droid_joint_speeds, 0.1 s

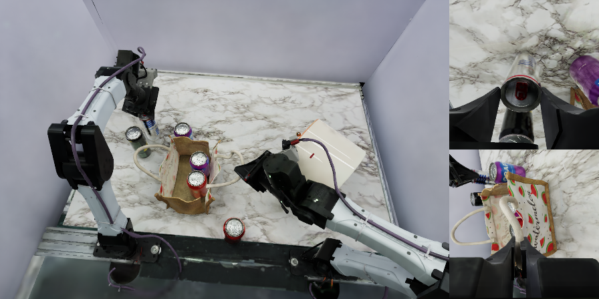R joints 55 61 44 -15 18 74, 217 -29 201, 70 49 -52, -13 -63 -77, 9. L joints 2 112 99 -54 3 8, 434 319 132, 39 -4 -92, -11 -99 -1, 53. Camera -83 5 855, 48 2 -88, 8 -100 2

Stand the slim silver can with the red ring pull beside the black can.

[0.00, 0.00, 0.00, 0.00, 0.00, 0.00, 0.94, 0.00, 0.00, -0.02, 0.03, 0.02, 0.00, 0.87]
